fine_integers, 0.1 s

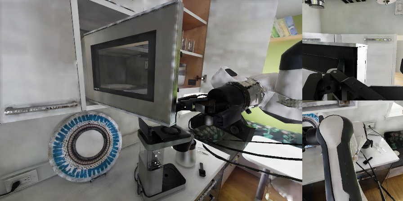R 324 422 555, 20 96 -22, -98 21 0, 87. Camera 137 613 647, 83 -52 -21, -53 -85 3
32370,42218,55545,-11968,14734,9589,8737

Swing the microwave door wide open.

32039,43251,55726,-12014,14706,9641,8749
